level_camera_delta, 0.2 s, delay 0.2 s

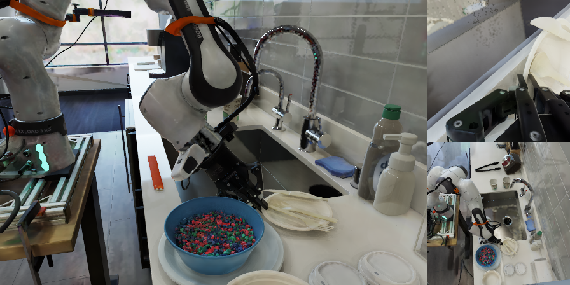R 104 383 586, 69 72 -9, 71 -70 -10, 8. Camera 403, 0 37 93, 100 0 0

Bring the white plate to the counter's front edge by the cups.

R498456500499500495492
